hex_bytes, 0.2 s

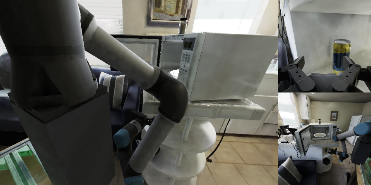R 82 465 632, 53 10 84, 84 3 -54, 82. Camera 857, 2 43 90, 100 -4 0

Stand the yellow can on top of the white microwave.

7D08BD8647A27FC7EF077
